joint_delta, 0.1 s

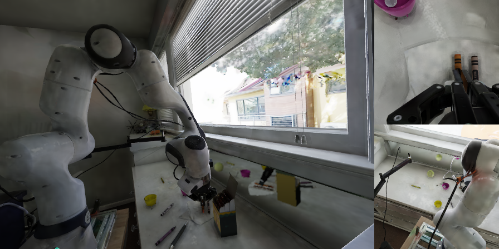R joints -17 20 24 -143 69 162 50, 468 94 22, 16 43 -89, 94 -34 0, 8. Camera 267 -531 415, 25 97 -6, 96 -26 -9

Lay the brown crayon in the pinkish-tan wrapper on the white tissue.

R492499506498505500495493
